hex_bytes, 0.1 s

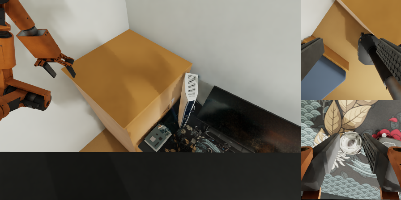R 351 1001 96, 3 99 14, 85 5 -53, 34. L -360 439 405, 1 100 -1, 100 -1 -1, 73. Base. Camera 1039, -1 84 54, 100 1 0

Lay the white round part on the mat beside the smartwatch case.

81C7E780C80D80F7FEACA800800800800800800000800800800
